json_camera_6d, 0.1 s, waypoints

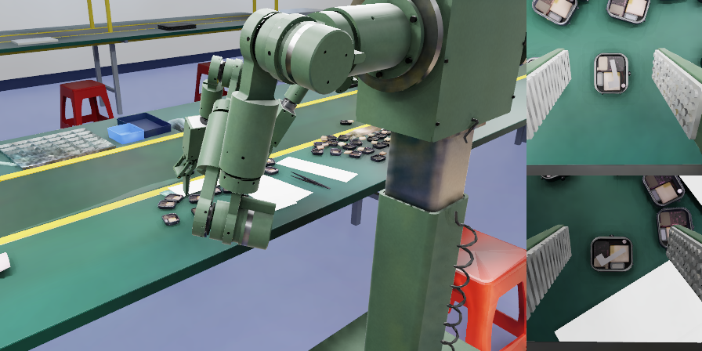R -52 2 1299, -52 80 30, -7 -39 92, 69. L -156 28 1222, -18 68 71, 90 -17 40, 60. Camera 584, 0 -92 -39
{"right": {"position": [-0.052, 0.002, 1.299], "rotation": [-0.852, -0.454, -0.262, -0.072, -0.394, 0.916], "gripper": 0.069}, "left": {"position": [-0.156, 0.028, 1.222], "rotation": [-0.393, -0.710, 0.584, 0.902, -0.173, 0.396], "gripper": 0.060}}

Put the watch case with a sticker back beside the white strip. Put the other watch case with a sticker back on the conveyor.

{"right": {"position": [-0.053, 0.015, 1.302], "rotation": [-0.854, -0.452, -0.256, -0.070, -0.389, 0.919], "gripper": 0.069}, "left": {"position": [-0.156, 0.041, 1.227], "rotation": [-0.399, -0.704, 0.588, 0.899, -0.175, 0.401], "gripper": 0.062}}
